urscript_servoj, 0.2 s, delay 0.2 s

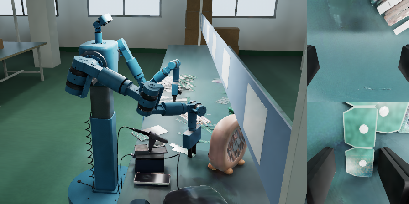R joints -21 72 13 -50 72 78 -120, 583 -286 15, 4 5 -100, 48 87 7, 38. L joints -117 -88 107 -107 -13 134 -24, 453 413 78, -4 1 -100, 0 -100 -1, 72. Camera 522 -1774 862, -10 93 -34, 99 11 0
servoj([-0.3684, 1.2643, 0.2231, -0.8794, 1.2545, 1.3663, -2.0880]) # right
rq_move(120) # right
servoj([-2.0399, -1.5402, 1.8729, -1.8742, -0.2310, 2.3445, -0.4111]) # left
rq_move(0) # left

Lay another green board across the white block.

servoj([-0.3735, 1.2585, 0.2247, -0.8884, 1.2537, 1.3573, -2.0872]) # right
rq_move(141) # right
